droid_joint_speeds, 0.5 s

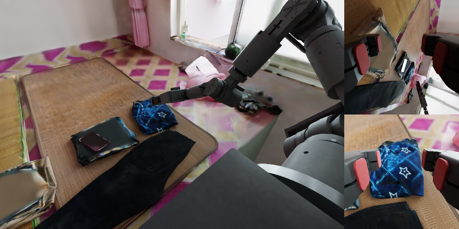R joints 25 48 105 109 1 -45 -30, 742 -493 166, 79 -14 -60, -26 -96 -12, 106. L joints -125 -46 84 -79 -82 81 -47, 741 484 242, 64 -58 -50, 37 -34 87, 106. Torso joints 423. Base. Head -40 40. Camera 120 -37 705, 59 -49 -64, -64 -77 0

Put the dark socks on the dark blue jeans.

[0.25, -0.48, -0.27, 0.20, 0.04, -0.23, 0.04, 0.00, 0.00, 0.00, 0.00, 0.00, 0.00, 0.00, 0.00, 0.00, 0.000, 0.000, 0.000, -0.002, 0.00, 0.00]
